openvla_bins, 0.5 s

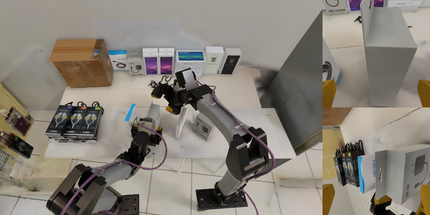R -1 -26 827, -66 12 74, 65 59 48, 88. L -57 90 875, 19 -57 80, 98 15 -13, 83. Camera 895, -1 -54 -84

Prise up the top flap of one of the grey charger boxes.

127 128 128 128 127 129 245 128 128 129 128 128 128 230
